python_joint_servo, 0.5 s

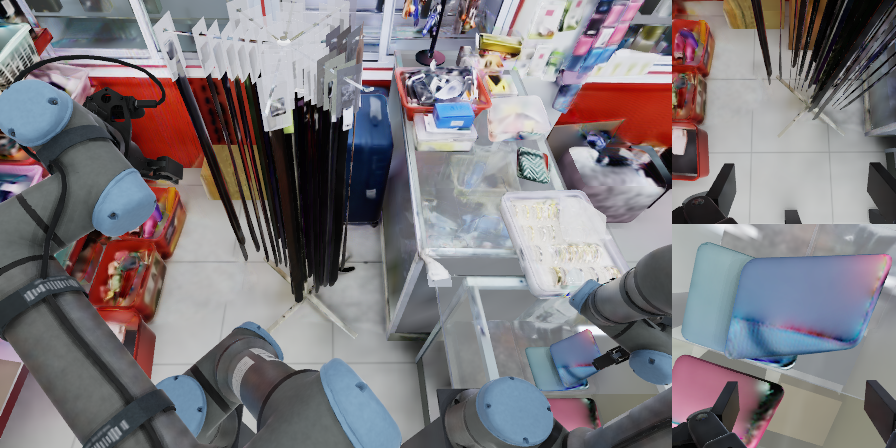R joints -140 -111 -135 -24 90 -70, 163 -703 149, 0 0 -100, 34 -94 0, 83. L joints -45 -54 -111 -85 71 40, 371 365 614, 45 -2 -89, 0 -100 2, 87. Camera -134 36 1196, 57 -2 -82, -1 -100 2
right.servo_j([-2.439, -1.936, -2.361, -0.421, 1.576, -1.227])
right.gripper.move(0.083)
left.servo_j([-0.793, -0.943, -1.945, -1.488, 1.242, 0.701])
left.gripper.move(0.087)

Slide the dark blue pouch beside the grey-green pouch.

right.servo_j([-2.418, -2.122, -2.267, -0.479, 1.444, -1.228])
right.gripper.move(0.084)
